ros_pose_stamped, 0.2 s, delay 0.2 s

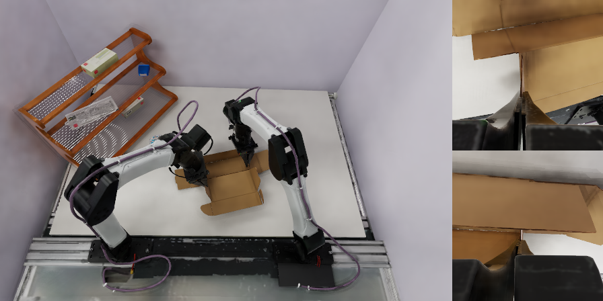R 327 -120 44, -18 -9 -98, 34 -94 2, 1. L 218 35 87, 12 -32 -94, 24 -91 34, 1. Camera -184 1 969, 52 -4 -85, 0 -100 5
right_pose: {position: {x: 0.3269, y: -0.1199, z: 0.0435}, orientation: {x: 0.980, y: 0.171, z: -0.099, w: 0.028}}
right_gripper: {position: 0.0014}
left_pose: {position: {x: 0.2180, y: 0.0346, z: 0.0868}, orientation: {x: 0.977, y: 0.128, z: 0.040, w: 0.167}}
left_gripper: {position: 0.0015}

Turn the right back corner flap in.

right_pose: {position: {x: 0.3258, y: -0.1173, z: 0.0440}, orientation: {x: 0.980, y: 0.172, z: -0.097, w: 0.021}}
right_gripper: {position: 0.0121}
left_pose: {position: {x: 0.2174, y: 0.0355, z: 0.0854}, orientation: {x: 0.977, y: 0.128, z: 0.039, w: 0.165}}
left_gripper: {position: 0.0000}
